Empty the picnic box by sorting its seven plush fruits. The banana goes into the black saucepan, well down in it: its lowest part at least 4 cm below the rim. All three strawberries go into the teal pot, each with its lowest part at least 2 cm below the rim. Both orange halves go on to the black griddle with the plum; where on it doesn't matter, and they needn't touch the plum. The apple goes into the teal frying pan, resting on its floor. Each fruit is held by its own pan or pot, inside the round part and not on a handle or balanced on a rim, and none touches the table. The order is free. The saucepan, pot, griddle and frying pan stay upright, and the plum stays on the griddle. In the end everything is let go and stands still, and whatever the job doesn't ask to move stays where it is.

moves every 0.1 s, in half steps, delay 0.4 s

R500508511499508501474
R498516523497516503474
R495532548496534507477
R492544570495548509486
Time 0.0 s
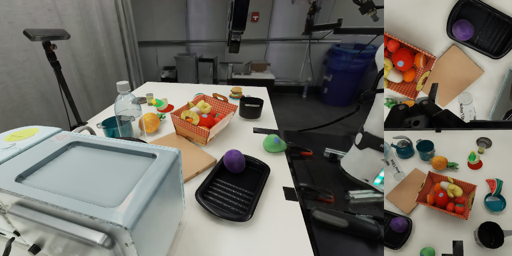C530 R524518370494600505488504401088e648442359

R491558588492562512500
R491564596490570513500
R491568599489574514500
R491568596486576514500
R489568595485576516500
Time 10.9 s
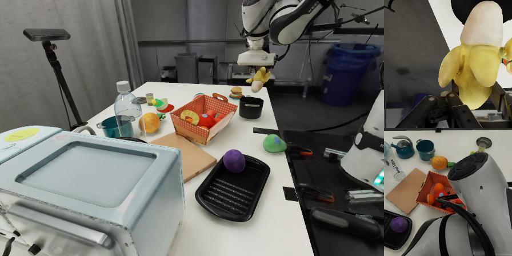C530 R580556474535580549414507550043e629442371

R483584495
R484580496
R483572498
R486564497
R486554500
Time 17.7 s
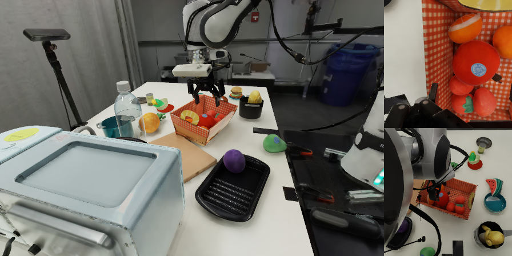C530 R514576424514599501417511555088e601451384

R488510510
R493508510
R497502509
hold
hold
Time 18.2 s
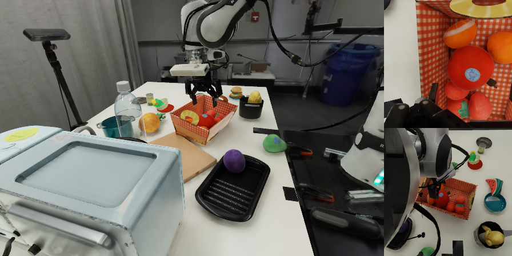C530 R511577424512599498417511554088e600452385

R503498497
R503498497
R503498497
R503498497
R503498497
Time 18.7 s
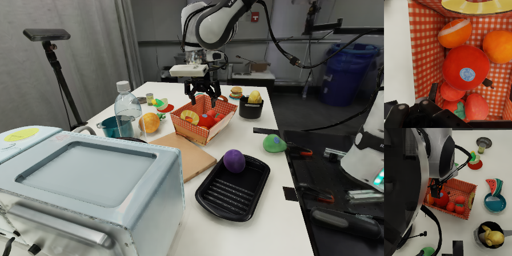C530 R510578425510599497417510554088e599453386

R503498497
R504498496
R503498497
R503498497
R503498497
R503498497
R504498498
R504498498
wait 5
R500520500501504499500
R503538500500506497500
R504566498500512497500
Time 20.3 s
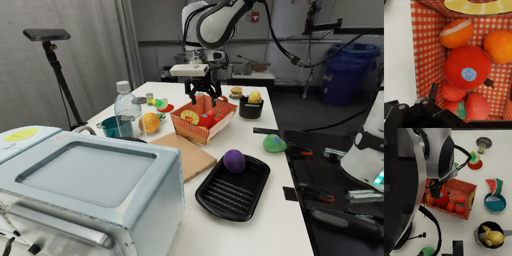C530 R510577425510599498417510554088e599453386

R504588498500518497500
R503594503500516497500
R502590504503510497500
R499576504503506497500
R497562506
R496548507
R497540509
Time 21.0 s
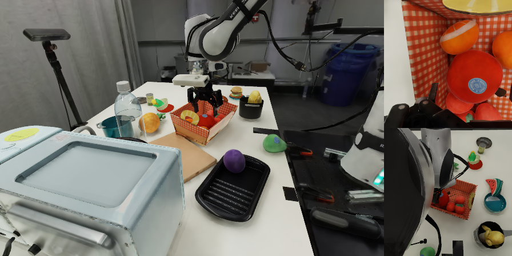C530 R512587423510599496420511560088e597455388

R497530509
R497522509
R496516510
R496512510
R496512510
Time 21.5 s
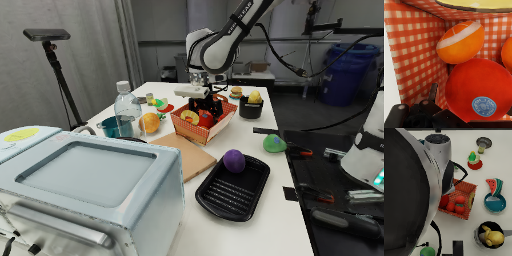C530 R513596423510599495422511561088e593458390

R495512509
R494510506
R493506504
R493502504
R494498503
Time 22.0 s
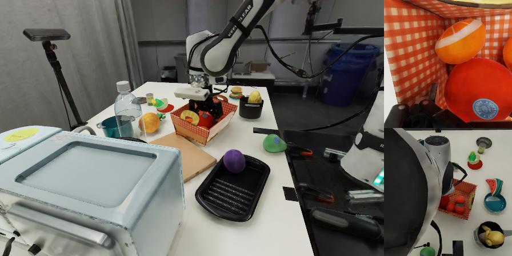C530 R513597423511599496422511561088e592458390

hold
hold
hold
R504498498
R504498498
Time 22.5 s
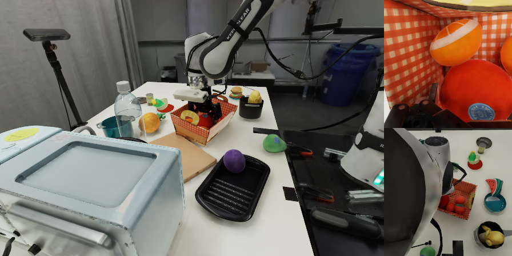C530 R512599424511599497422510561088e591459391

R504498498
R504498498
R504498498
R504498498
R504498498
R504498498
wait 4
R500498500500500500460
R500498500500500500460
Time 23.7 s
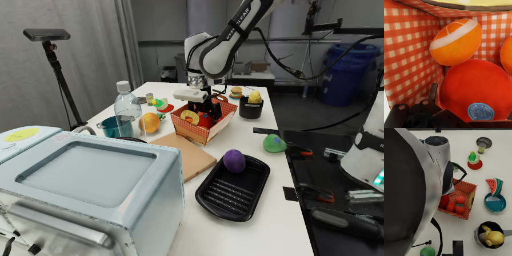C530 R512599424512599497422511561088e591459391

R500498500500500500460
R500498500500500500460
R500500500500500500460
R500502500500500500460
R499484499500500500460
R497468500
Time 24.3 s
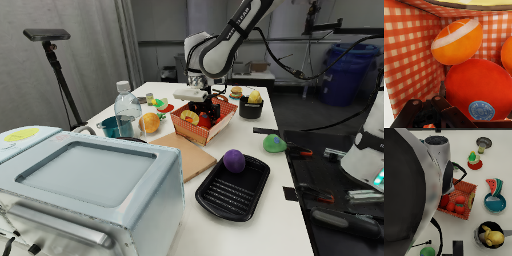C530 R512598424512599497422511561069e591459391

R493432502
R489402503
R492366523
R497344538499502504490
R513348573497502506490
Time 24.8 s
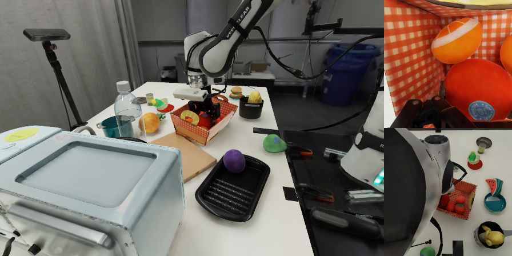C530 R512597424512599497422511562069e592458390

R528364604496504507490
R544400633496506507490
R552432649494506506490
R554466654494506506490
R552490657494506506490
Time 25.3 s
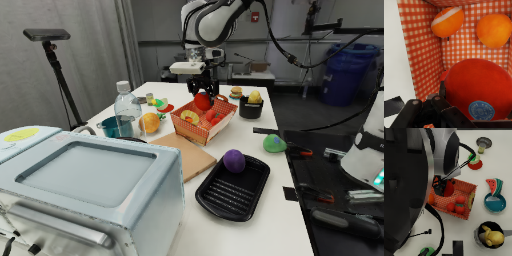C530 R512573432512599500423509563069e600453386

R547518656496506507490
R543540657495506509490
R539572653495506509490
R533594651495506509490
R521618628497504509490
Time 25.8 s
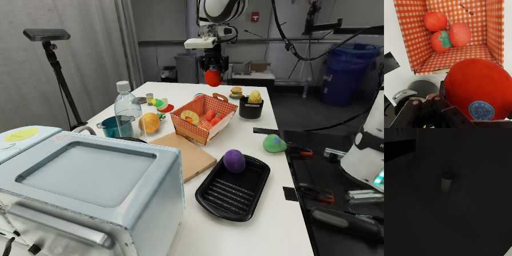C530 R524560461509600500427507568069e605451390

R510634606500502508490
R496622571500500508490
R485604544499498507490
R479564527499498507490
R478532520500498508490
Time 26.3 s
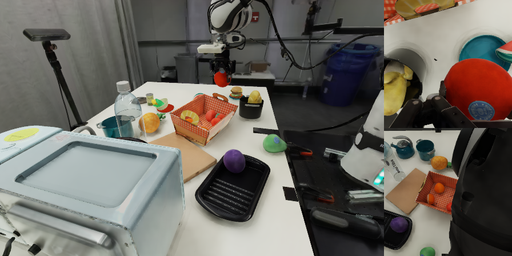C530 R536571486508600498431507572069e602458402

R481512517500498508490
R482506516500498508490
R485506513500498508490
R486508512502498507490
R490510510
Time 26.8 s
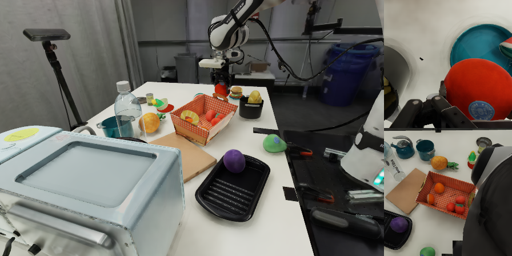C530 R537586491508600497431508572069e598465409

R495510509
R497508506
R499504504
hold
hold
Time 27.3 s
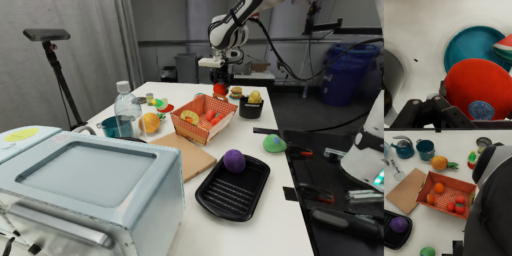C530 R535586492505600498431505572069e598466409

hold
hold
hold
R501500496
hold
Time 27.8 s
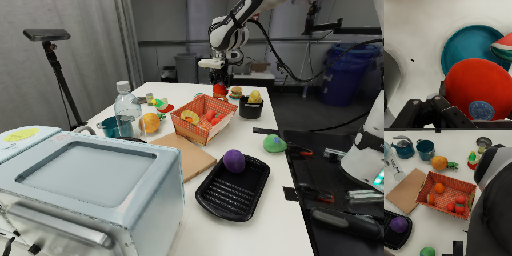C530 R535587493505600498430504572069e597466410

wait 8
R500518497
R498536496
R496554499
R494566500
R494564503
R493558504
R493544504
R492534506
R492520506
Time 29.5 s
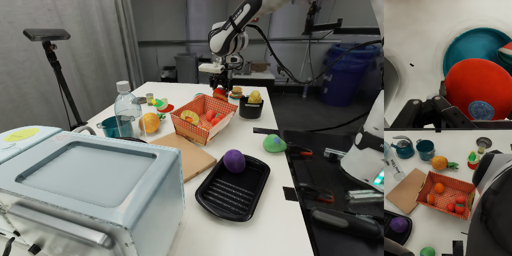C530 R535593492505600498430505571069e596468411

R492510506
R493506507
R494506506
R494506506
R494506506
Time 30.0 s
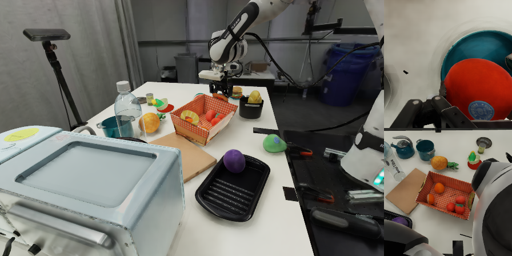C530 R536600492505600498430505571069e595471413

R494504506
R496502504
R497500506
R499500504
R500498503
hold
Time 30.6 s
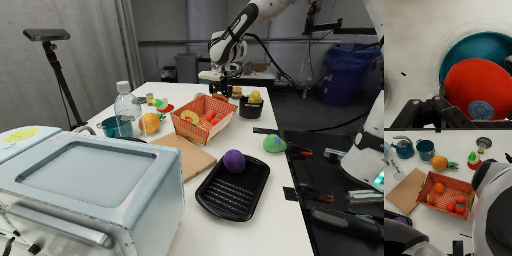C530 R535601492504600498430504571069e594472414

hold
hold
hold
R501498499499500499518
R501498499499500499518
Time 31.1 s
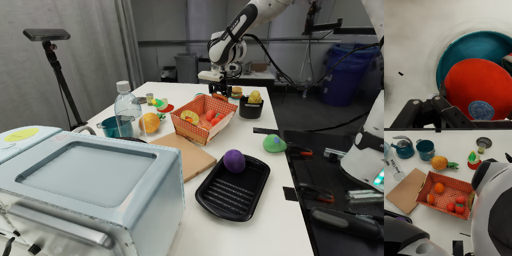C530 R535601493505600499430504571069e594472414

R501498499499500499518
R501500499499500499512
hold
R503500497
R503500497
hold
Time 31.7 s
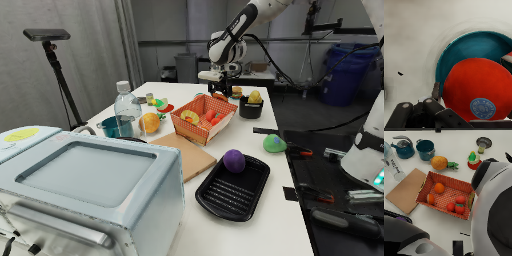C530 R534601493504600499430504572085e594472414

hold
hold
hold
R500482500
R499464501
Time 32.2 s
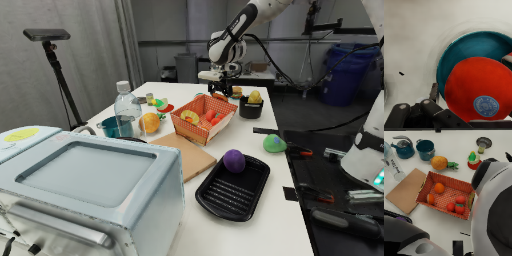C530 R535601493505600498430505572087e594472414

R491428492499494501500
R488396480500488503500
R473376444499470507500
R461368410497450511500
R453380378495436514500
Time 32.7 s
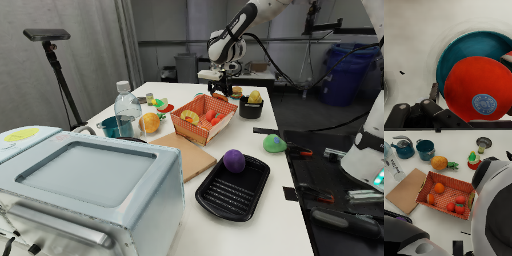C530 R534600493505600498430505572087e594472413

R454396357496428516500
R458416350496424516500
R463430348498422517500
R463442351500422517500
R460450354503422520500
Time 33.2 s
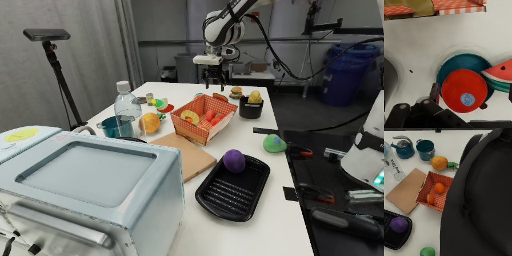C530 R525580484501600497417502555087e598463406

R457462357505422521500
R454472360509422522500
R452492362510422524500
R450508364513422524500
R455540379512430522500
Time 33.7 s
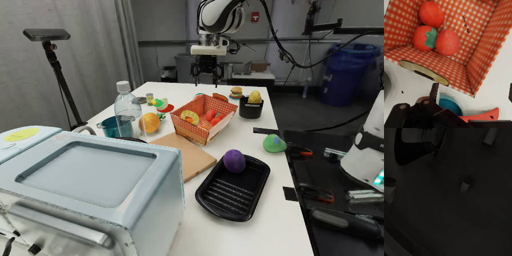C530 R512568457494600493401495512087e602454395

R459568395512438520500
R476578433510456515500
R485580464507472513500
R493556490506484508500
R497530503506490508500
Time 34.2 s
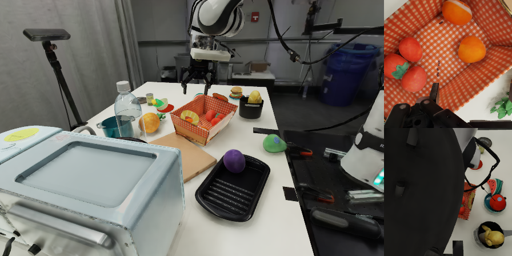C530 R500569431486599491407484467087e603451388

R497508506504492507500
R499496507506494508500
R499494507506494506500
R500494506506494506500
R503496503504496504500
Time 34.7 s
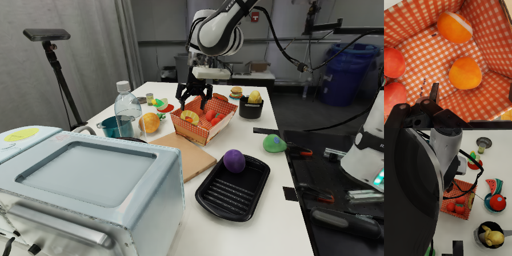C530 R498581424484598490413481455087e599454389

R506496503
R508498500
R507496498
R507494498
R506494500
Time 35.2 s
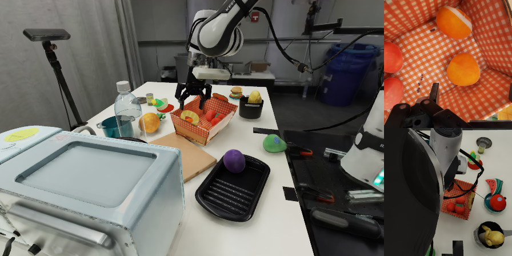C530 R497581425482598492414480452087e599454389

R503496500
hold
hold
hold
hold
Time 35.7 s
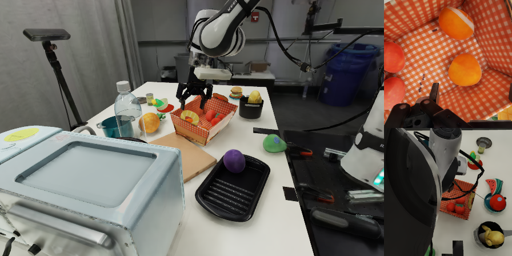C530 R498580425481598493415480452087e600453388

R494524500500496500480
R493548502503494500480
R487570502503492500482
R482588502506492500492
R479588502504494498500
